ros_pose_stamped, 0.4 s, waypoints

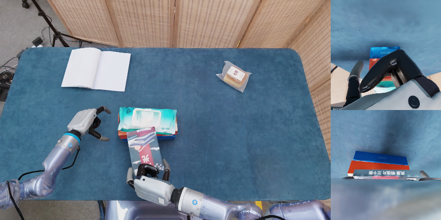R 295 28 183, 55 13 -82, -23 97 -1, 95, tips -34 70 136, -44 151 145, -40 75 88, -58 70 83, -71 71 70. L 458 202 78, 3 -69 -72, 100 4 0, 97, tips 6 71 139, 17 157 145, 25 77 92, 37 78 76, 51 81 63. Camera 229 -23 834, 37 0 -93, 1 -100 1
right_pose: {position: {x: 0.2950, y: 0.0277, z: 0.1832}, orientation: {x: -0.113, y: 0.948, z: 0.032, w: 0.295}}
right_gripper: {position: 0.0950}
right_thumb: {thumb_x: -0.0337, thumb_y: 0.0696, thumb_z: 0.1363}
right_index: {index_x: -0.0442, index_y: 0.1515, index_z: 0.1451}
right_middle: {middle_x: -0.0402, middle_y: 0.0750, middle_z: 0.0885}
right_ring: {ring_x: -0.0578, ring_y: 0.0704, ring_z: 0.0834}
right_little: {little_x: -0.0712, little_y: 0.0710, little_z: 0.0702}
left_pose: {position: {x: 0.4580, y: 0.2019, z: 0.0780}, orientation: {x: 0.644, y: 0.669, z: -0.256, w: 0.270}}
left_gripper: {position: 0.0972}
left_thumb: {thumb_x: 0.0058, thumb_y: 0.0707, thumb_z: 0.1385}
left_index: {index_x: 0.0166, index_y: 0.1573, index_z: 0.1450}
left_middle: {middle_x: 0.0247, middle_y: 0.0768, middle_z: 0.0919}
left_ring: {ring_x: 0.0372, ring_y: 0.0781, ring_z: 0.0762}
left_little: {little_x: 0.0510, little_y: 0.0813, little_z: 0.0626}

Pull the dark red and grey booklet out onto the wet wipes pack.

right_pose: {position: {x: 0.3606, y: 0.0362, z: 0.1805}, orientation: {x: -0.053, y: 0.955, z: 0.015, w: 0.292}}
right_gripper: {position: 0.0800}
right_thumb: {thumb_x: -0.0337, thumb_y: 0.0691, thumb_z: 0.1366}
right_index: {index_x: -0.0443, index_y: 0.1507, index_z: 0.1452}
left_pose: {position: {x: 0.4582, y: 0.2020, z: 0.0781}, orientation: {x: 0.643, y: 0.669, z: -0.256, w: 0.270}}
left_gripper: {position: 0.1034}
left_thumb: {thumb_x: 0.0058, thumb_y: 0.0708, thumb_z: 0.1385}
